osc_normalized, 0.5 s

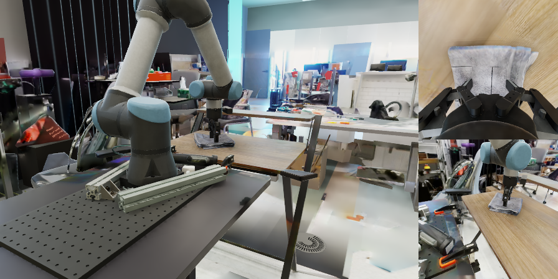R 553 121 19, -1 0 -100, -71 -71 0, 85. Camera -593 -577 351, 82 52 -24, 53 -85 0

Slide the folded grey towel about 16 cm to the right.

[0.039, -0.407, 0.000, 0.000, 0.000, 0.000, -1.00]
